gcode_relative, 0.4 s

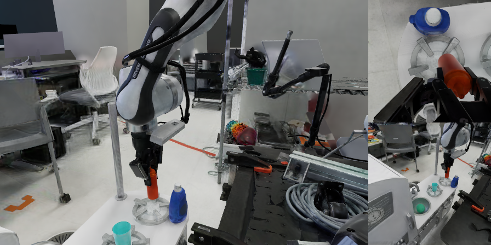R 609 -153 140, -11 -1 -99, 4 100 -1, 33. Camera 260 412 563, 36 -87 -34, -92 -39 0

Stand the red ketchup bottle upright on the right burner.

G91 G1 X2.2 Y-2.4 Z-16.0 A0.1 B0.1 C-0.1 S0.2
